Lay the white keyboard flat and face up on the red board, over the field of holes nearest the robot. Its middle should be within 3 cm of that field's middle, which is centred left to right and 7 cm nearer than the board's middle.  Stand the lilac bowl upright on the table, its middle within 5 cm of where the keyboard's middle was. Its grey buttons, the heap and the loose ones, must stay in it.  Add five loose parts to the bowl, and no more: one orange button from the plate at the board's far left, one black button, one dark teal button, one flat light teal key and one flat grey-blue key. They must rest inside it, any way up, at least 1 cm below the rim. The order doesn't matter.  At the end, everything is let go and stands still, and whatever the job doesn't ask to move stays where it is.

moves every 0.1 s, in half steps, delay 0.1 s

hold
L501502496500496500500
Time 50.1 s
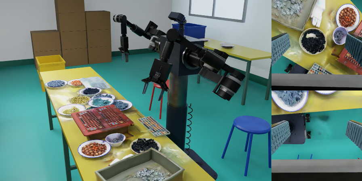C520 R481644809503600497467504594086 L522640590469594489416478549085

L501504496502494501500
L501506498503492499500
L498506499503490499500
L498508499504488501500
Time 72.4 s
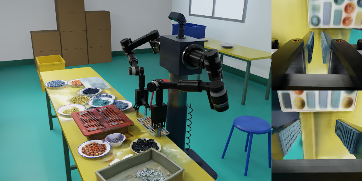C520 R514726715500600500409500458058 L538724638500600501590500543012

R501512496 L499510504
R502506494 L498506506
R505500491 L495502509
R505500491 L495502509
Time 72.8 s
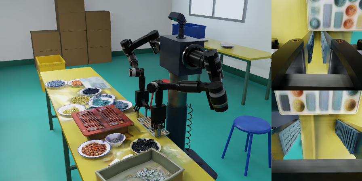C520 R514727714500600500409500458058 L538725639500600500590500543012

R503500492 L497500509
R503498492 L497498508
R505498491 L495498507
R491498497 L486500510
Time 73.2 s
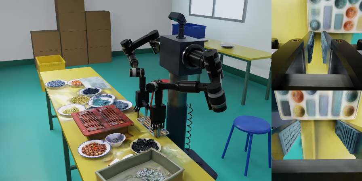C520 R514727713500600501409501458058 L537725640501600499590500543012

R478500503 L477500511
R485500501 L482500508
R485500501 L480500510
R500500500 L500500500500500500500
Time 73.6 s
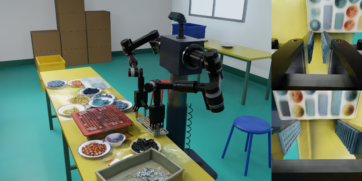C520 R511727714500600501409500458058 L535725641501600499590499543012

R500500500 L500500500500500500500
R496500499 L496502505
hold
hold
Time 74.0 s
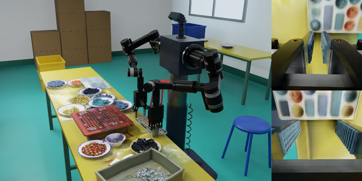C520 R511727714500600501409500458058 L534725641500600499590500543012

hold
hold
R495498507 L505498491500500500540
R492498516 L508498484500500500540
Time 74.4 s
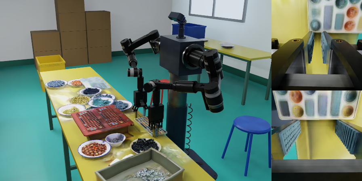C520 R511727714500600501409500458058 L535725640500600499590500543023

R493500514 L507500487500500500536
R493496513 L505498487500500500517
R493494513 L505492487500500500506
R495484509 L503482491
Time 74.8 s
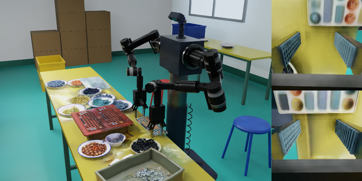C520 R510725716500600500409500458058 L536724638500600500590499543058

R498474506 L502476494
R499472504 L501474496
R497472501 L501472496
R497472501 L501472496
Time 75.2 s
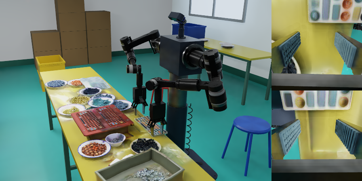C520 R510720717500600500409500458058 L536719638500600500590500543058

R497484503 L501484498
R499496502 L500496500
hold
hold
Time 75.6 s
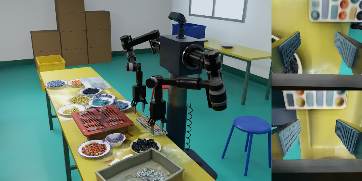C520 R509718717500600500409500458058 L537717638500600500590500543058

hold
R508508503502498501506 L503506503500500500463
R518516502500498500506 L506512506500500500463
R523518502500500500505 L507514509500500500475
R522518504 L509516512502500501495
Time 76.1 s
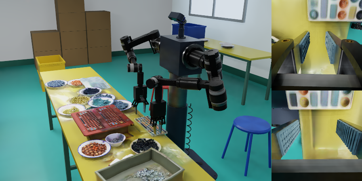C520 R512720718500600500409500458062 L538718638501600500590499543014

R516512503 L506510508502500501507
R506518500 L502516505
R501526496 L499524504
R503518499 L499518502
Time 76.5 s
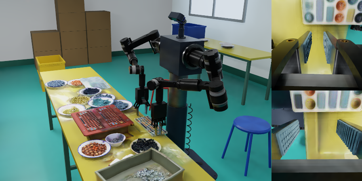C520 R514725718500600501409500458062 L538722640500600501590499543020

R503510497 L499512502
R501510496 L497510503
R502506494 L497506508
R503502492 L497502509
